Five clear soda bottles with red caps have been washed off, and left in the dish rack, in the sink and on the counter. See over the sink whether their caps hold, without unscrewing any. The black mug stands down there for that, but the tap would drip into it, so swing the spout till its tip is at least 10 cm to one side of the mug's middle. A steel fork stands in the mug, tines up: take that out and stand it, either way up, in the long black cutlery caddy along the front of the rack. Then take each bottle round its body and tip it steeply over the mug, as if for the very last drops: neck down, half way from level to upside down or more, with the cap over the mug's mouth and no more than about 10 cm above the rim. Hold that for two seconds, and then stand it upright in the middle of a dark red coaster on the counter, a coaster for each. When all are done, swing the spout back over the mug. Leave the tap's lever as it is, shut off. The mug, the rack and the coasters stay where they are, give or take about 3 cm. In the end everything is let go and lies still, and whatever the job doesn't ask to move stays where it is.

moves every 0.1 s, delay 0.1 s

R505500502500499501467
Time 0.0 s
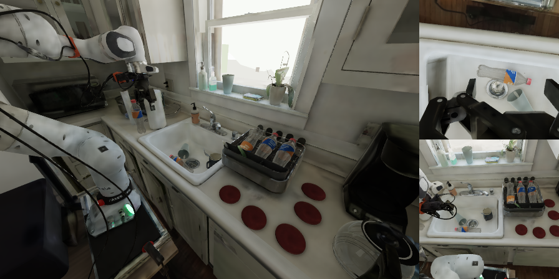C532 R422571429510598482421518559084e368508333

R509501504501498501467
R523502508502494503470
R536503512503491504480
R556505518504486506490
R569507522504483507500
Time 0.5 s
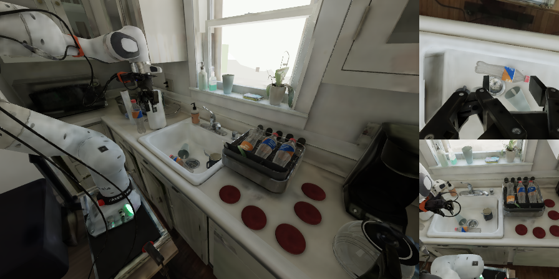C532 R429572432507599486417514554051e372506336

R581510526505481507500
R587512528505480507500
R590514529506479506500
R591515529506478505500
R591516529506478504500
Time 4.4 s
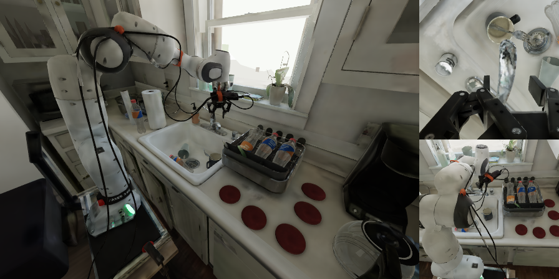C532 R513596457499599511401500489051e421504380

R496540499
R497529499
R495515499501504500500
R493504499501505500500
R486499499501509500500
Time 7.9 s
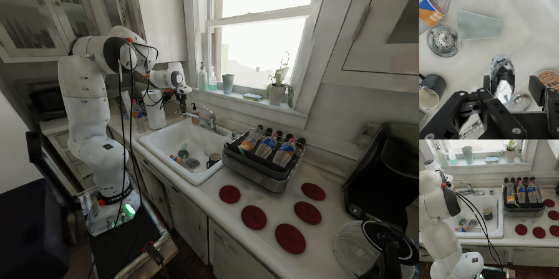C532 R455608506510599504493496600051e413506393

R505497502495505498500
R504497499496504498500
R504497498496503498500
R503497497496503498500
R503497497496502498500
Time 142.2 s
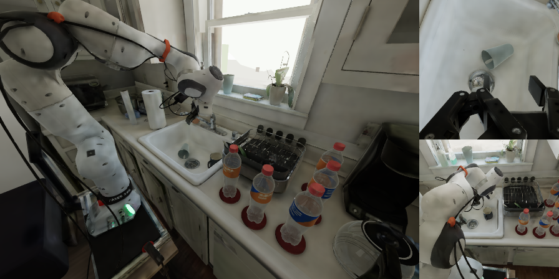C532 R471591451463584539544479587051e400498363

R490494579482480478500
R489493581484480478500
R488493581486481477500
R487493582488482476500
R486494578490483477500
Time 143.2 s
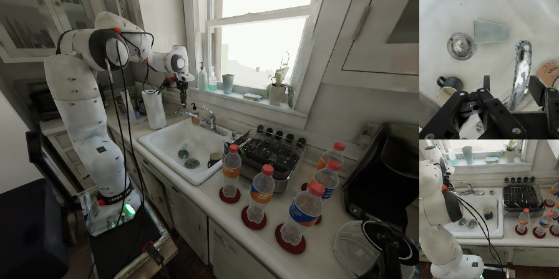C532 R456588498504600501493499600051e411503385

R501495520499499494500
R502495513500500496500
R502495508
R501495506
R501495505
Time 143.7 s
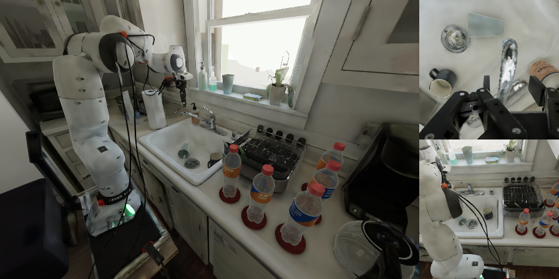C532 R457588502507600501491500600051e412504389

R501495504
R499496504
R498498503
R499499501
R500500500
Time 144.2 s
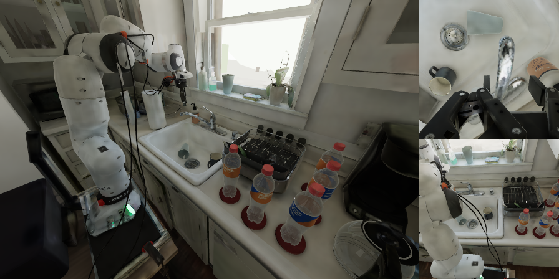C532 R457587503509600501491500600051e412505389

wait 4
R501505500
R501510501500501500500
R501525503500502499500
R500539505500503499500
R499550506501503499500
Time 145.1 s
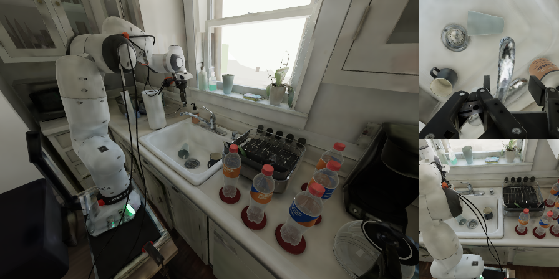C532 R457591503509600499493502600051e414506391

R499556506
R499546503
R499534501
R500518497503498499500
R500507495503497498500
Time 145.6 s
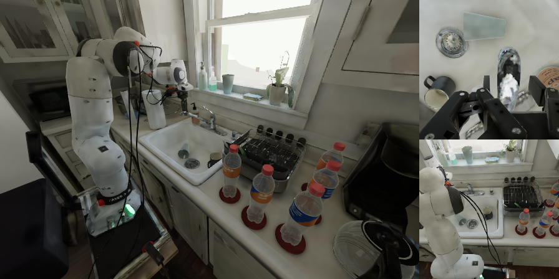C532 R457606505508600498495503600051e417508395

R501502487503493498500
R502500480503489498500
R505499469503483498500
R507498460503479499500
R509498453503476499500
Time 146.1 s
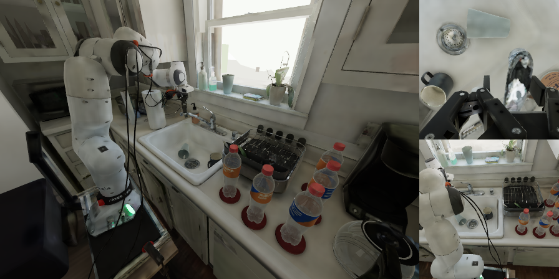C532 R458608502509600498485503599051e416507393

R510498449503475500500
R512498449504474500500
R514497450504474500500
R516497453504475499500
R517497455504475499500
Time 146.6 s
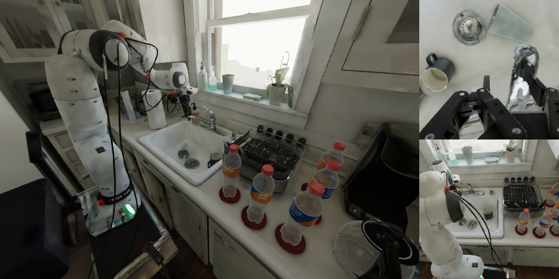C532 R464608485508600501454503589051e411502383

R519498458505475499500
R520498460505475499500
R523498463505475499500
R524498465504475499500
R526498468504475499500
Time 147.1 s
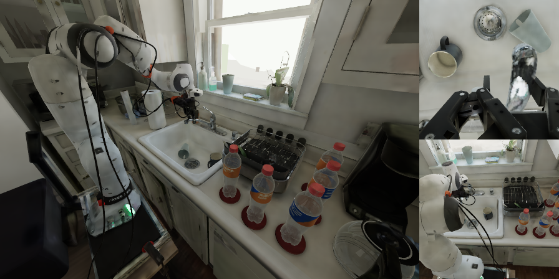C532 R473608473507600504430502571051e408500377

R528498470504475499500
R530499473505475499500
R531499475505475499500
R533499478505475499500
R534499480505475499500
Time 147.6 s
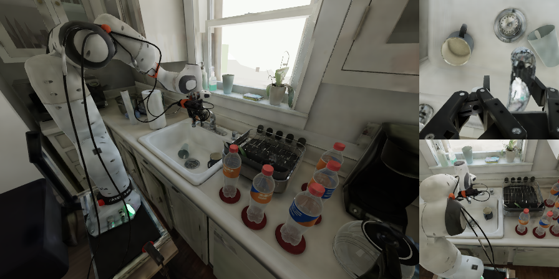C532 R484608463504600506412501548051e409500374

R537499485505474499500
R540499489505474499500
R544499494504473500500
R546500498504473500500
R546500501503474501500
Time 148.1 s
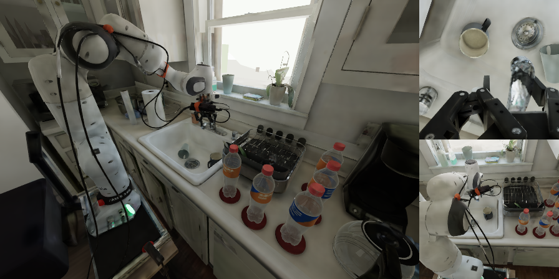C532 R498607456503600510402501518051e414501375

R544500504503475501500
R538500506503478501500
R533500507503481501500
R524500506502485501500
R518499506502489501500
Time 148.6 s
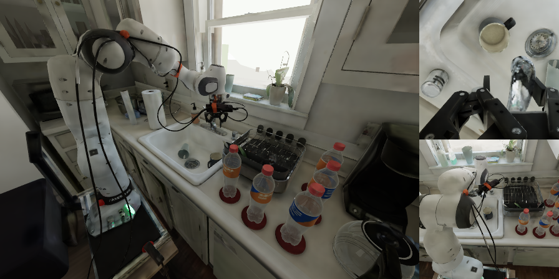C532 R511608456500599510400501493051e421504379

R511493505503493501533
R505488504503496501533
R501475502503498501530
R497464501503500501521
R496450500503501500512
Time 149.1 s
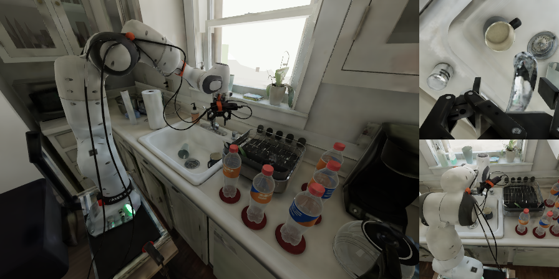C532 R513604457499599510401500489081e423504380

R494440499503501500500
R494447498503502500500
R494457498
R496475498
R497489499
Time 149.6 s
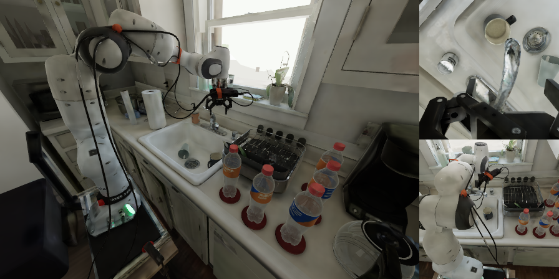C532 R512587457500599511401501490084e420503378

R498496499
R498498499
R498498500
R499498500
R499498500
R499498499
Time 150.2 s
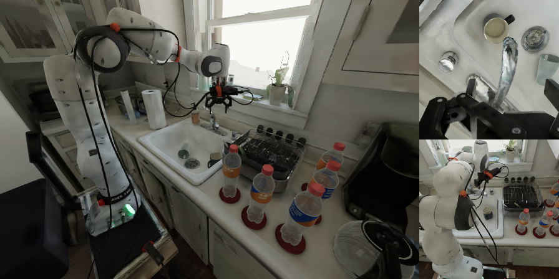C532 R512586457499599511400500491084e419503377

R499499499
R498499499
hold
hold
R498501499
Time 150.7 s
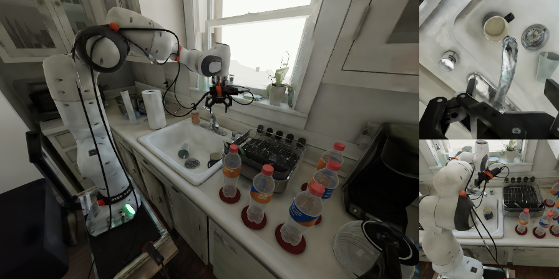C532 R512586457499599513400500492084e419502377

R499502499
hold
hold
hold
hold
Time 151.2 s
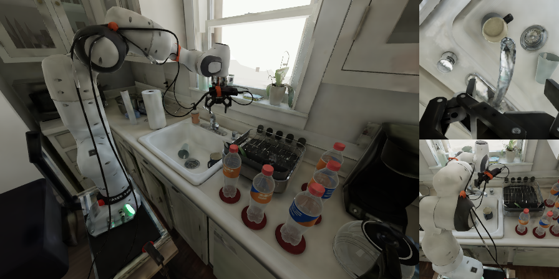C532 R512586457498599512400499491084e419502377

R501500502
hold
hold
hold
hold
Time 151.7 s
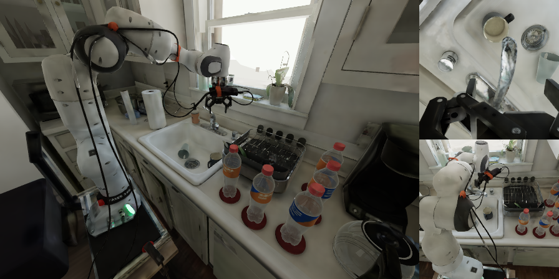C532 R512586457499599513400500491084e419502377

hold
hold
hold
hold
hold
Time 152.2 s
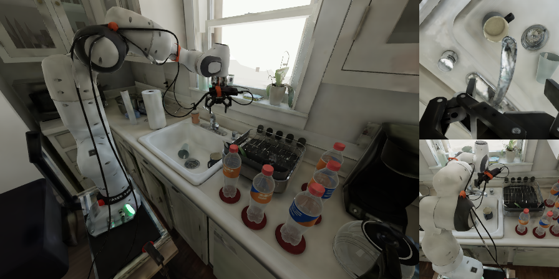C532 R512586457499599513400500491084e419502377

hold
hold
hold
hold
hold
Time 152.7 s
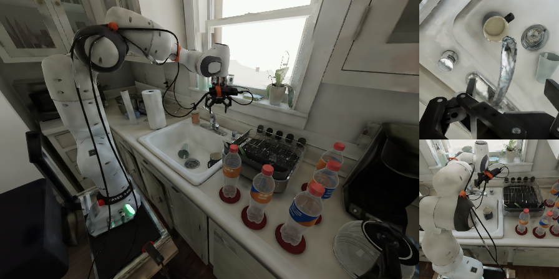C532 R512586457499599513400500491084e419502377

done
